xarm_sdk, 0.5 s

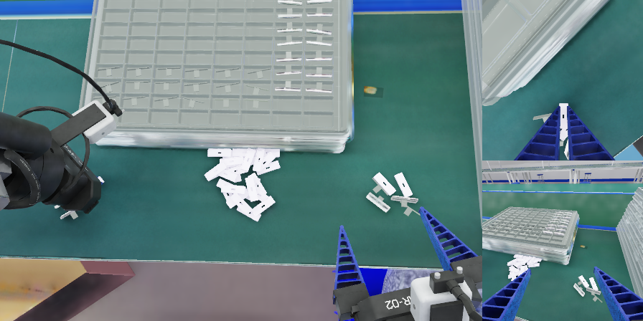R 240 -317 167, 92 25 -31, 25 -97 -2, 90. L 317 79 13, 15 -15 -98, -70 -72 1, 11. Camera 171 -204 715, 25 9 -97, 3 -100 -8
right.set_servo_cartesian([240.2, -316.6, 166.9, -175.9, -72.0, 10.6])
right.set_gripper_position(741)
left.set_servo_cartesian([317.0, 79.5, 13.1, 179.7, -12.4, -44.1])
left.set_gripper_position(89)

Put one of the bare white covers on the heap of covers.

right.set_servo_cartesian([255.1, -323.2, 94.2, -178.7, -48.1, 0.0])
right.set_gripper_position(352)
left.set_servo_cartesian([318.1, 25.3, 50.8, 179.0, -16.2, -47.8])
left.set_gripper_position(41)
